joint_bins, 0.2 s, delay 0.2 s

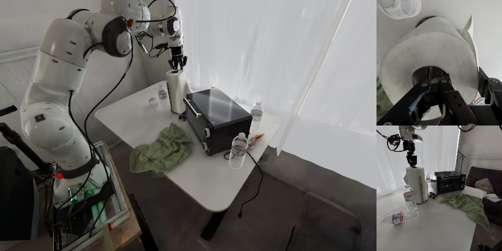R joints 9 39 23 -69 -16 105 119, 674 299 274, -1 0 -100, 100 7 -1, 37. Camera 157 -580 633, 41 66 -63, 81 -58 -7

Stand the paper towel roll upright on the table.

129 127 128 138 129 118 127 1
